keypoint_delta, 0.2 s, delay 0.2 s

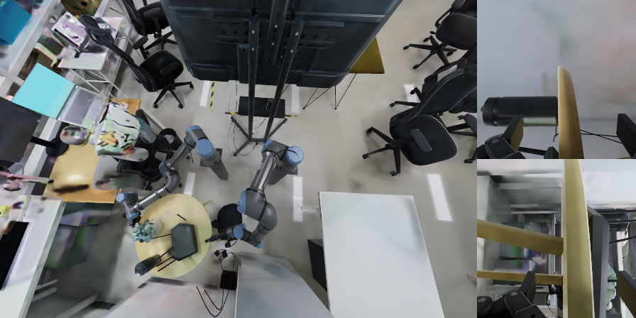R -310 1349 -254, -95 1 -30, -1 -100 0, 77. L -876 1350 -184, 34 0 -94, 0 100 0, 87. Camera 2058, -4 96 29, 100 5 0

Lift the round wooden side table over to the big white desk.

R500500500499486499500513501 L500500500500477500500523500
